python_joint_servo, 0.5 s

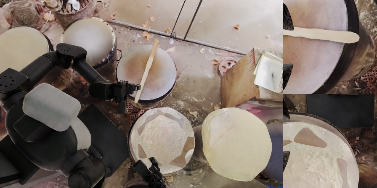R joints 65 -35 -56 -137 5 -2 82, 157 -386 145, 12 37 -92, 99 -8 9, 54. L joints -65 18 -91 -108 -62 34 -100, 435 -24 139, 43 12 -89, -52 84 -14, 57. Camera 218 -292 1262, 18 17 -97, 68 -73 0
right.servo_j([1.143, -0.610, -0.971, -2.382, 0.085, -0.041, 1.430])
right.gripper.move(0.054)
left.servo_j([-1.130, 0.311, -1.592, -1.890, -1.087, 0.593, -1.738])
left.gripper.move(0.057)

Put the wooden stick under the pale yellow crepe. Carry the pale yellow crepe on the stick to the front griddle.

right.servo_j([1.162, -0.608, -0.963, -2.389, 0.110, -0.076, 1.434])
right.gripper.move(0.048)
left.servo_j([-1.219, 0.232, -1.689, -1.816, -1.008, 0.592, -1.710])
left.gripper.move(0.055)
